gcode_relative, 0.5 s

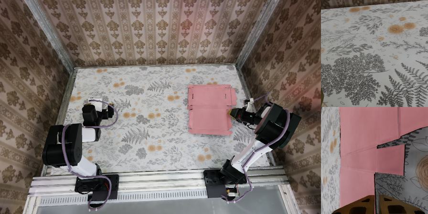R 328 -398 59, 58 61 -55, -8 -62 -78, 1. L 393 321 84, 91 2 -41, -1 -100 -6, 93. Camera -146 25 935, 52 -3 -86, -5 -100 1

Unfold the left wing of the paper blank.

T1 G91 G1 X1.3 Y-0.1 Z-0.2 A-0.3 B-0.2 C0.1 S0.0
T2 G91 G1 X0.0 Y0.0 Z0.0 A0.0 B0.0 C0.0 S93.0
